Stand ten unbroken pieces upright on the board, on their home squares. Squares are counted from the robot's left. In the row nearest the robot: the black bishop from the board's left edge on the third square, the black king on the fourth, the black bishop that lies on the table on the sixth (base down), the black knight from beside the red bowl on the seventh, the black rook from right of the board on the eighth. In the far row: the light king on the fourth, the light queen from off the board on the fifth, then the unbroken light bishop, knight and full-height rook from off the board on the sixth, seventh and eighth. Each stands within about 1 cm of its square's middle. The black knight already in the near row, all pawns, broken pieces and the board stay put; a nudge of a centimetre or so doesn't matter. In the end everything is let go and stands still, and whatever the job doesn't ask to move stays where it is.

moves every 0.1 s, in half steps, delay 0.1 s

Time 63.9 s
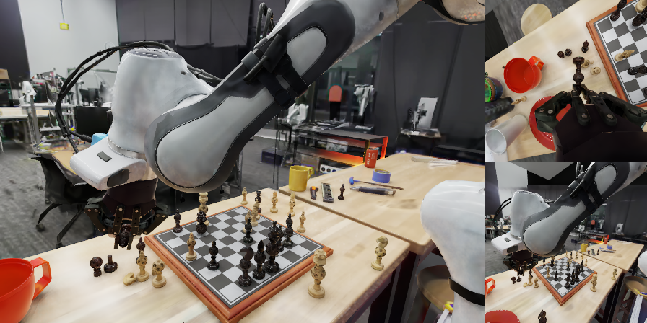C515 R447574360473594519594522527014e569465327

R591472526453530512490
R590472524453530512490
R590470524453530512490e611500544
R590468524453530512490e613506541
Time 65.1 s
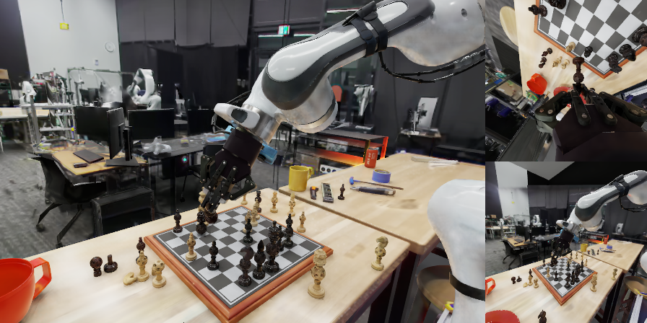C515 R485561376453585476585536461014e616469343

R580466527452532515490
R578464528451532516490
R578464528449534514490
R577464530449534514490
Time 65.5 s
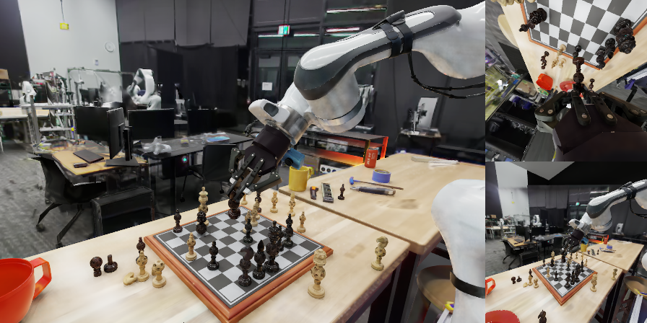C515 R497557381443575466575531442014e630475342

R579464532451534513490
R577466533451534513490
R578466535451534513490
R578466535451534513490
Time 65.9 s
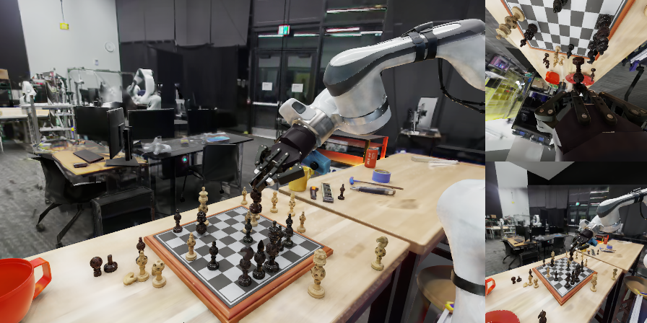C515 R510551387431561461560519422014e643482337

R579466537451534513490
R579468537451532513490
R580476538462524511490
R581484540473514506490
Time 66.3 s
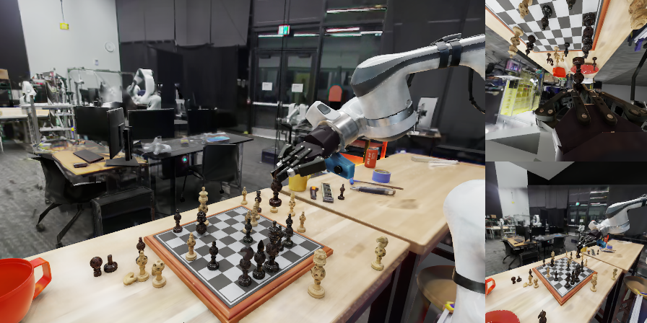C515 R520548391422549461548507413014e649487331

R573512538485508503490
R564538539490504499490
R546570530495500496490
R530590521
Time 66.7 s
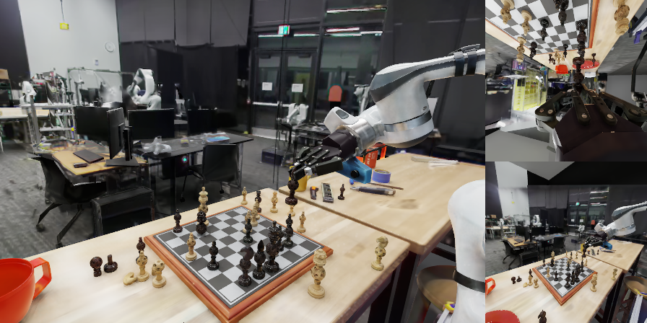C515 R530549395418543462543502410014e653490327

R517604515498498494490
R508612512500498493490
R503616515502498492490
R504610517502498492490
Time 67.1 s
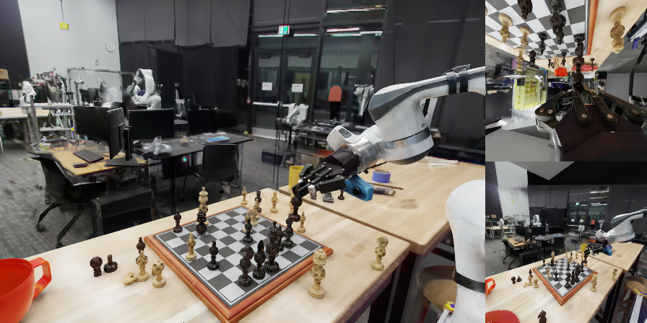C515 R533560396418541461543501410014e653491331

R505594518502500492490
R508580519503500491490
R509570518503500491490
R512564518503500491490
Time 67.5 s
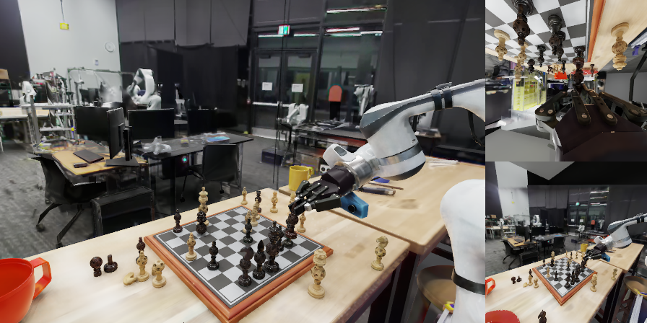C515 R532571396418540460544500410014e652492338

R514560517503500491490
R514552517503500491490
R512548518503500491490
R512546518505500489490
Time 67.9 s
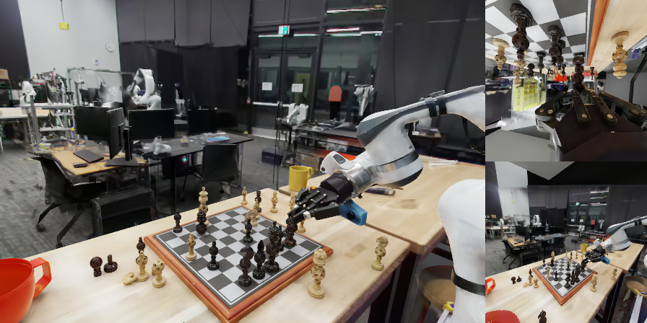C515 R532576395418540460544500410014e652493340

R512546518505500489490
R514548517505500489490
R514542517503500491490
R514536517503500491490
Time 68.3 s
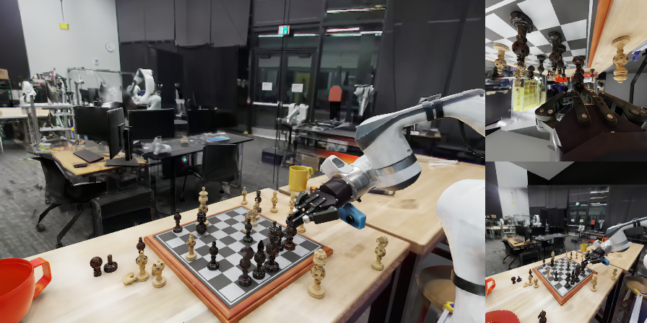C515 R532578396418540460544500410014e652493342

R514532517503500491490
R514528517503500491490
R514528517503500491490
R514528517503500491490
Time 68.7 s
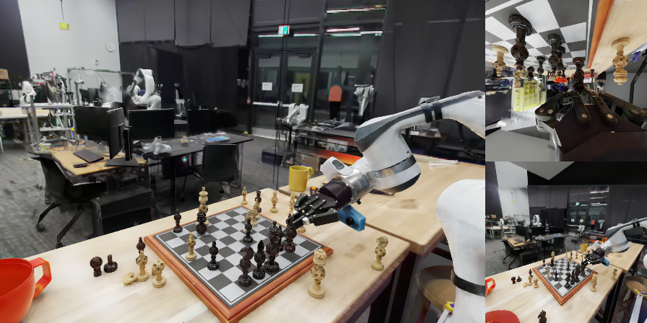C515 R532580396418540460544500410014e651493343

R513524516504500492490
R509516513503500493490
R505508508
R502502503
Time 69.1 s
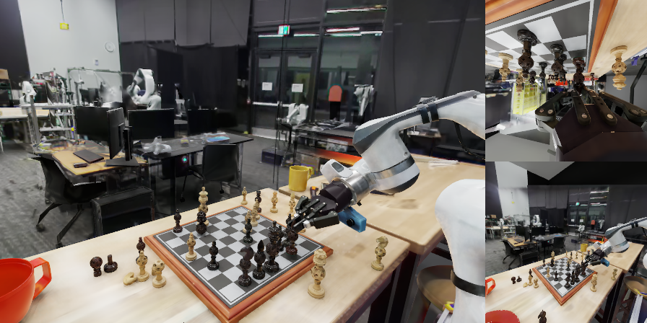C515 R533582397419544461544500410014e650491344

hold
hold
R499496498
R499494498
